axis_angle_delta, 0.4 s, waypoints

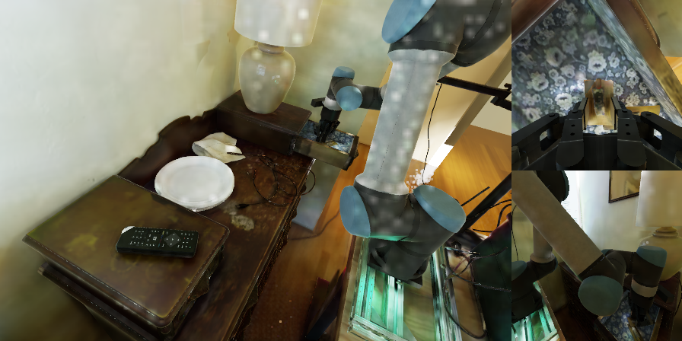R 333 -439 42, 0 0 -100, -58 -81 0, 26. Camera 260 552 609, 26 -72 -64, -90 -43 12

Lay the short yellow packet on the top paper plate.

position: -0.2 0.2 1.0; gripper: 0.0
